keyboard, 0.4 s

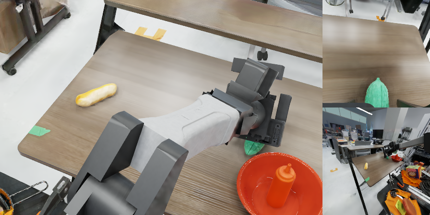R 202 673 512, 46 68 56, 86 -21 -46, 74. Camera 698, 0 75 66, 100 0 0

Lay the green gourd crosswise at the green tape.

-
